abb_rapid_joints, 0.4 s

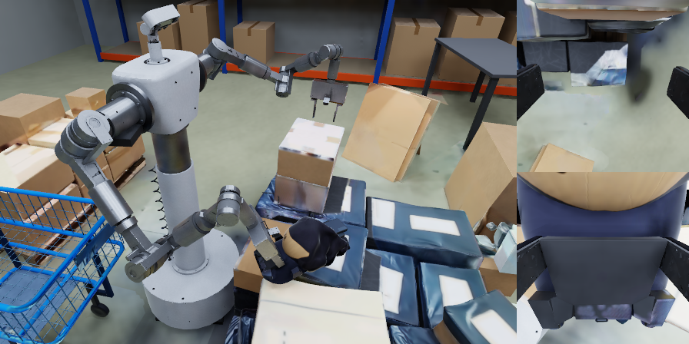R joints 132 -78 -98 -93 31 108 -20, 531 -256 303, 36 26 -89, 61 -79 1, 84. L joints -141 -54 119 -88 -61 120 59, 525 552 445, -6 -10 -99, -100 -2 6, 94. Camera 744 -1008 1167, -28 78 -56, 94 34 0
T_ROB_R: MoveAbsJ [132.3,-78.0,-98.1,-93.1,31.0,108.2,-19.9], vmax, fine, tool0;
T_ROB_R: g_MoveTo 83.8;
T_ROB_L: MoveAbsJ [-141.3,-54.2,119.1,-88.4,-61.0,119.7,59.5], vmax, fine, tool0;
T_ROB_L: g_MoveTo 94.0;

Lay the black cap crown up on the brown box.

T_ROB_R: MoveAbsJ [134.0,-77.5,-101.7,-89.2,42.8,109.4,-37.4], vmax, fine, tool0;
T_ROB_R: g_MoveTo 60.1;
